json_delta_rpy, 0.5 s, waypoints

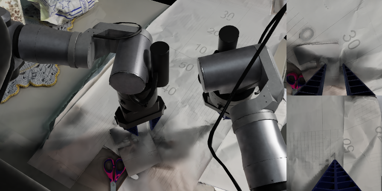R 517 -224 49, 36 -6 -93, -9 -100 3, 1. L 387 -48 24, 6 -4 -100, 78 -62 7, 40. Camera 64 -226 711, 50 28 -82, 49 -87 0

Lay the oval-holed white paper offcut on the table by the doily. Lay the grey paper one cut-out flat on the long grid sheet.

{"right": {"position": {"x": 0.2, "y": 0.1, "z": -0.1}, "rotation": {"roll": 0.0, "pitch": 0.0, "yaw": -0.1}, "grip": 0.00}, "left": {"position": {"x": -1.2, "y": 0.5, "z": -13.0}, "rotation": {"roll": 0.0, "pitch": -0.1, "yaw": 0.2}}}
